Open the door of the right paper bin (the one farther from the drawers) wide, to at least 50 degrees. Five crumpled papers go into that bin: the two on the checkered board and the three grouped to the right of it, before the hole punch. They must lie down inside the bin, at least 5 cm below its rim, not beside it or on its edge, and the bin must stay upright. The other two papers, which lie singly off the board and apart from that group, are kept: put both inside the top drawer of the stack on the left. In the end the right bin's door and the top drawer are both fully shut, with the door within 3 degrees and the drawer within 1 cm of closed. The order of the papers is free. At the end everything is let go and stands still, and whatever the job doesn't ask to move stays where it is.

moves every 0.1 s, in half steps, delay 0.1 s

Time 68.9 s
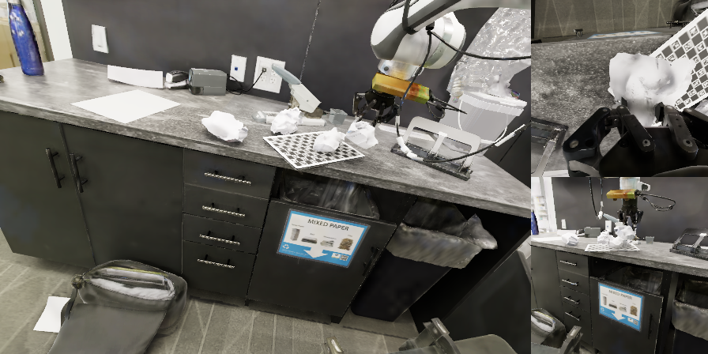C532 R591563440498598521402494518042e593464311

R607508388534506496490
R616510370537508492490
R619512356540510489490
R622518353539514485490
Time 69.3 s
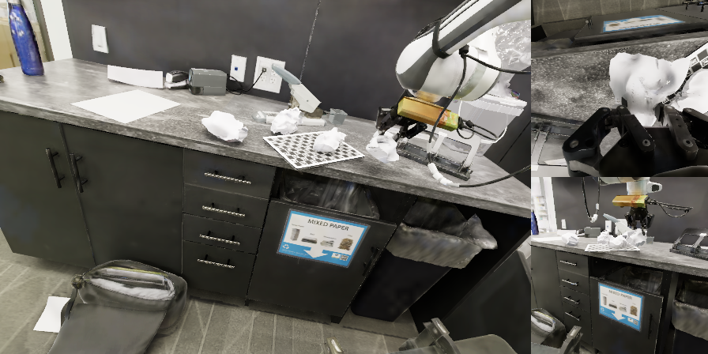C532 R608566429502593538403493522042e596457300

R622522353537514482490
R623532359533516481490
R622538369529516480490
R619552381523516481490
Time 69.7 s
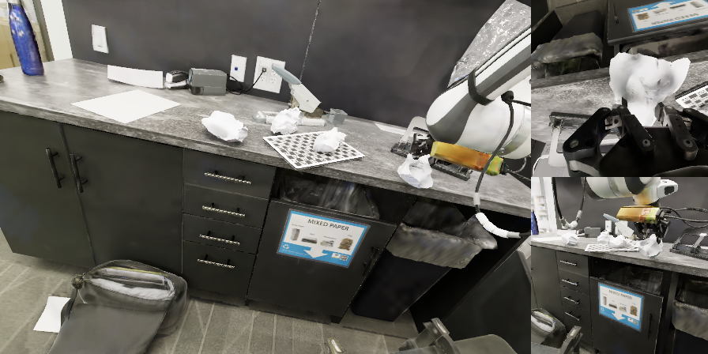C532 R629572410514583554405496531041e599453292

R615562392518516484490
R610584411513514487490
R607602425511514490490
R600626452508512494490
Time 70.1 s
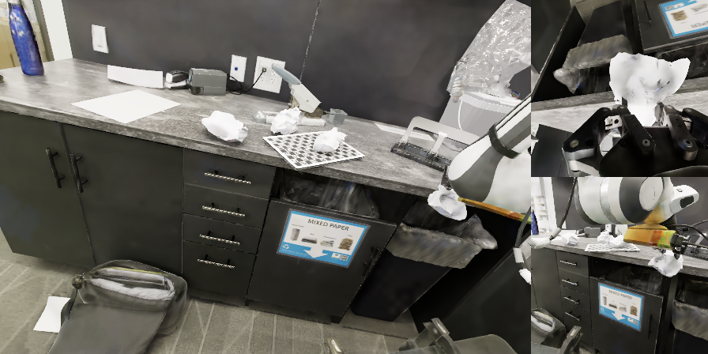C532 R648582392527576559409501540041e605455295

R592644475509510498490
R589654515512508501490e609642621
R591658549516508502490
R592638588524506502490
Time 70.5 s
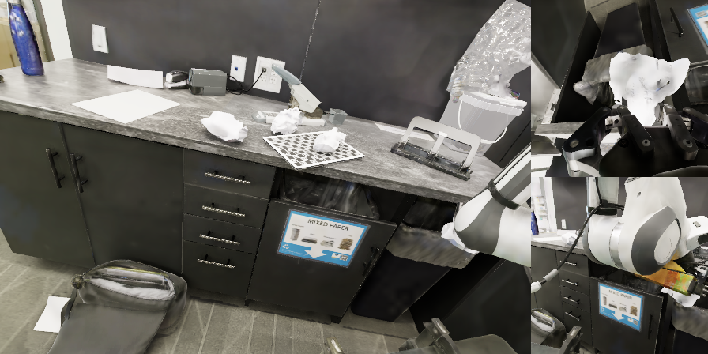C532 R663601384534574558412503547041e616469309

R587616616529504499490
R579586626532502497490
R572562627533502498490
R564544618532502497490
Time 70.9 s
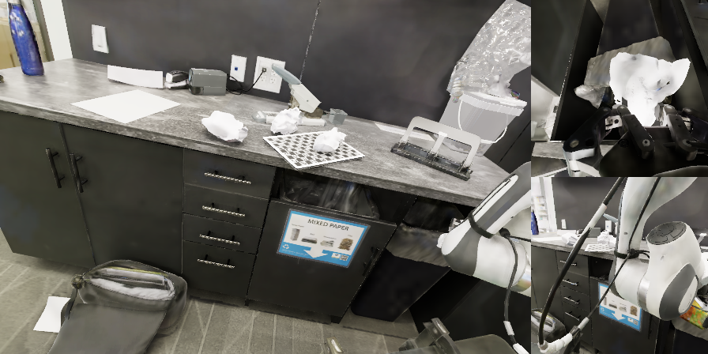C532 R676617394537567564413501550041e628489321

R562534610532502497490
R558528599530502497490
R554526591528502496490
R550522584526502496490
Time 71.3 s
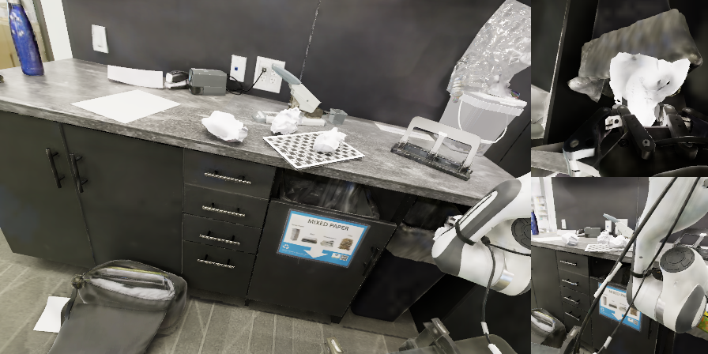C532 R685621407541559570414498551041e632504325

R547518579526502496490
R544510574526502496490
R541506568524504495490
R538502563524504495490
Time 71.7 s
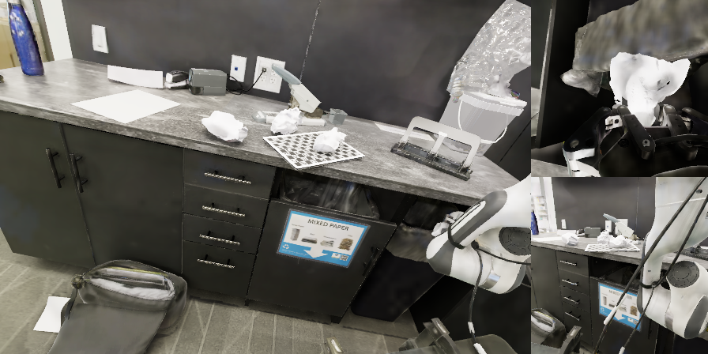C532 R692624416543551574414497552041e634515327

R536498562523504497490e520580495
R531498561523504497490e516578494
R529498560523504497490
R525500558522502495490
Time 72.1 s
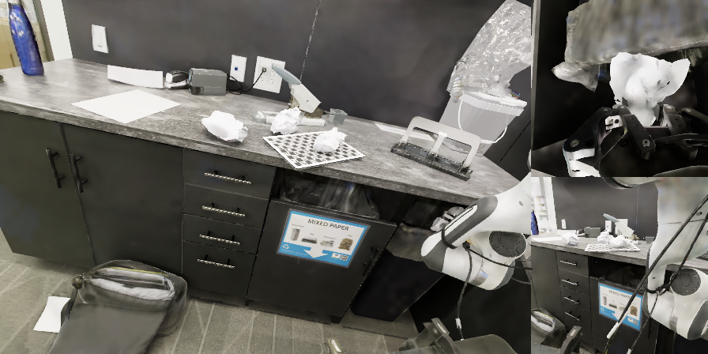C532 R695624423545545577415495552041e635522327

R519502556520502495490
R514502555517502496490
R510504554517502496490
R505504555515502497490
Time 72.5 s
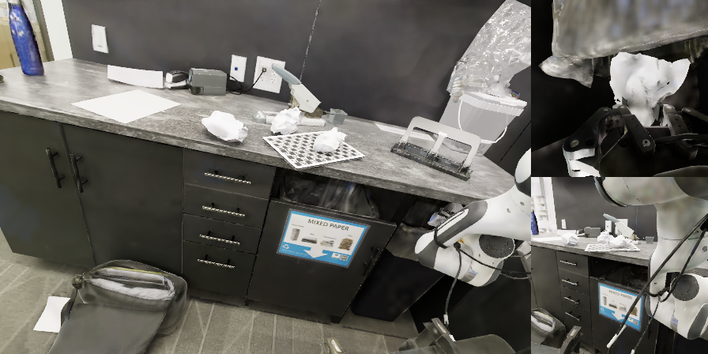C532 R697624431546538580415492552040e635532327

R503508554513502497490
R501510554511502497490
R500512551511502498490
R503512548511502498490
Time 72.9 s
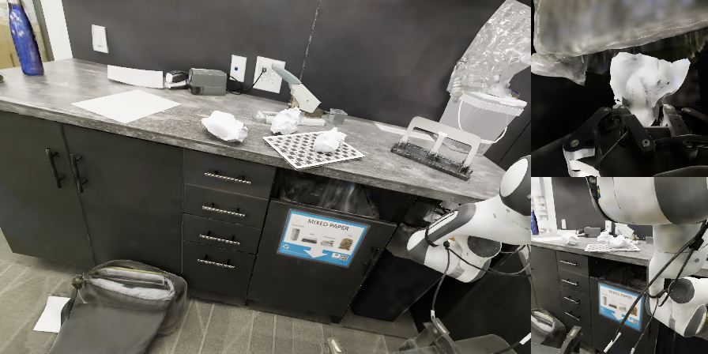C532 R696624437547533582415491552040e633539327

R506512543509502498490
R511510538509504498490
R515510532509504498490
R520508529509504498490
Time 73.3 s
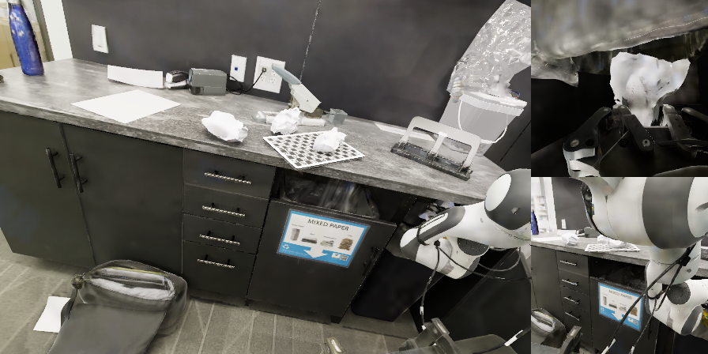C532 R696626442547530583415490552040e631547327

R523506524509504498490
R521504515506504499540
R518502511504504499540
R513500507504504499540
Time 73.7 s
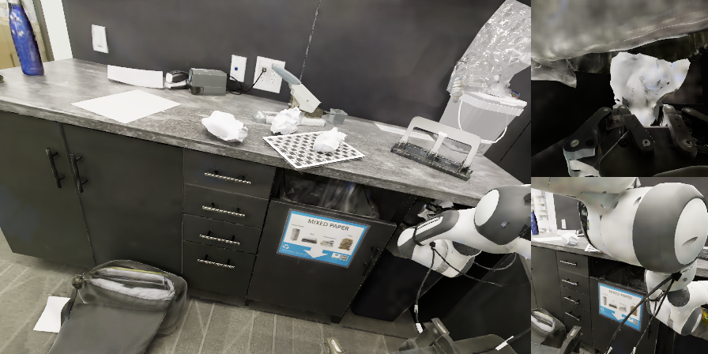C532 R697627445548528583416489553044e629554325

R511500507502502500540
R509502506502502500533
R509502504501502502524
R508502502502502500516
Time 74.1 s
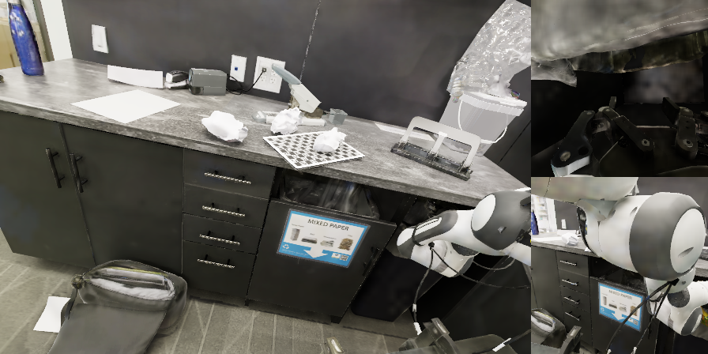C532 R698627445549527583416489553077e629556324

R506502499500502500507
R507502498
R505500497
R504500499
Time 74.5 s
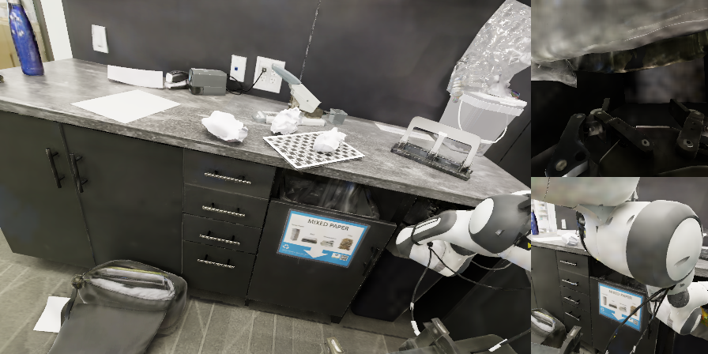C532 R699627446549526583416488554089e629558324

hold
hold
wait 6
R494508484496498501500
R490516467489496502500
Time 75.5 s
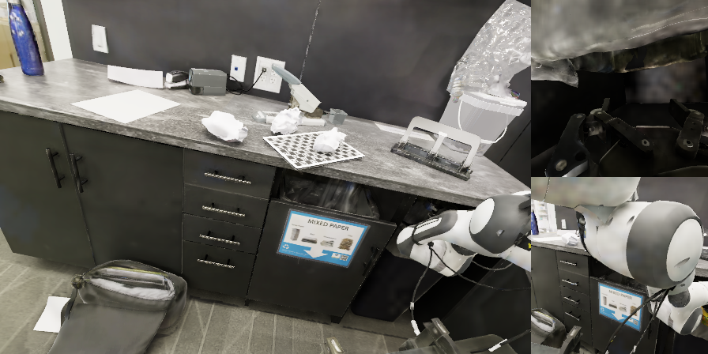C532 R699627445550527583417489554089e629557324

R479524441483494504500
R472520421478492507500
R464508401473490510500
R459498387470490511500
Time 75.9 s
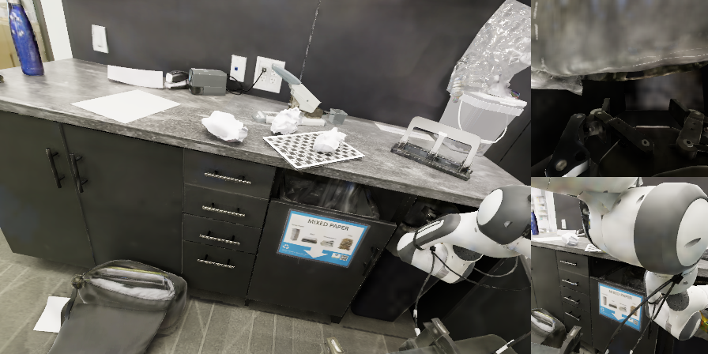C532 R697633440548533582416491553089e631551325

R449482372468490515500
R436476357465492518500
R420466347464494522500
R406464335463496526500
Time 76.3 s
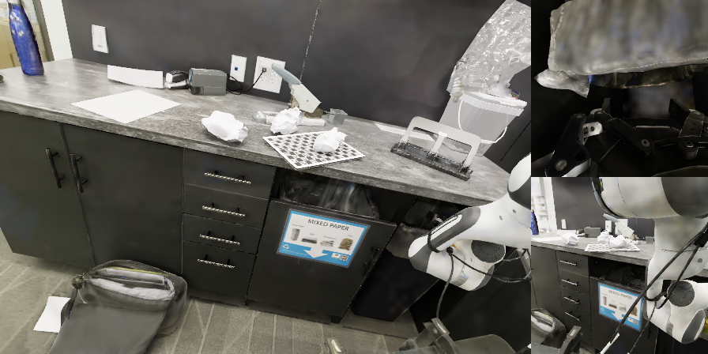C532 R693630429544542579414495550089e635533327

R392458334465496526500
R384448334467496527500
R379428345471498526500
R382402360476498523500
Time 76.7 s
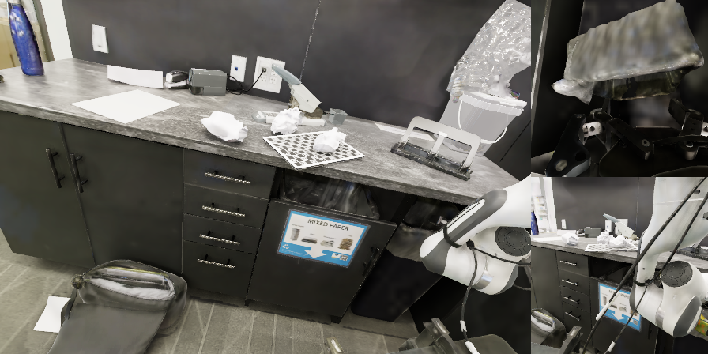C532 R682626412537557573413495549089e634510325

R381378387480500522500
R377364406483500521500
R376352433485500519500
R382346451488500518500
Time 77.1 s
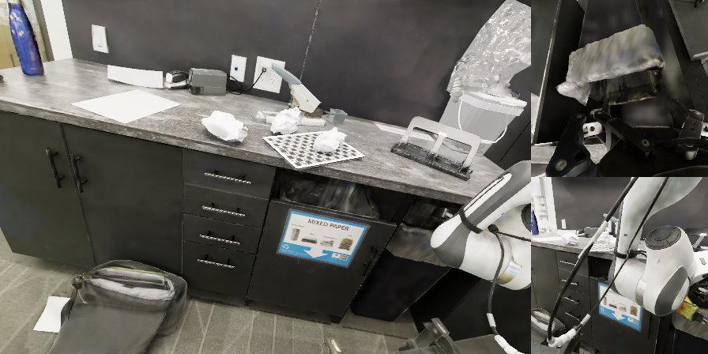C532 R667612401531565569412492547089e628487319

R378340468489502518500
R375338480489504520500
R358342499488504524500
R347348512486502525500
